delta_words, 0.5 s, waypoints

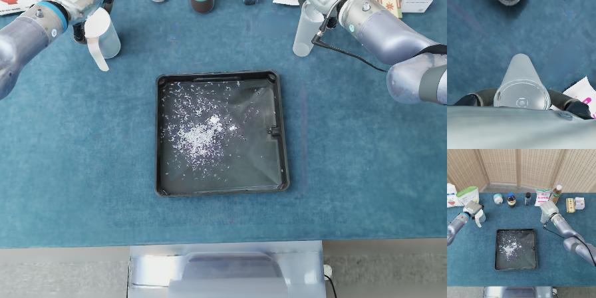R 185 573 437, 0 100 0, -64 0 77, 52, tips -21 91 115, -43 137 132, -35 75 73, -49 70 65, -64 71 56. L -279 609 442, 0 100 0, 50 0 87, 73, tips 13 82 129, 29 147 143, 37 67 97, 46 70 74, 63 69 66. Camera 700, 0 97 26, 100 0 0

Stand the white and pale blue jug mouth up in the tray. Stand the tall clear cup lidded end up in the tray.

R left 17 up 49 near 22 tipaway 0 close 50t500500500 L right 16 up 44 near 13 tipaway 0 close 46i500500500
